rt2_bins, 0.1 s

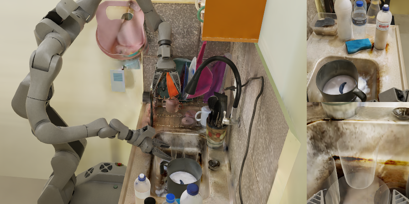R 503 -108 104, 80 18 -57, 18 -98 -4, 80. L 480 -40 442, 10 -76 -64, -99 -12 0, 119. Camera 553 -1302 1246, -9 82 -56, 99 11 0

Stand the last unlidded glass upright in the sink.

0 128 128 128 128 128 128 172 128 128 128 128 128 128 2
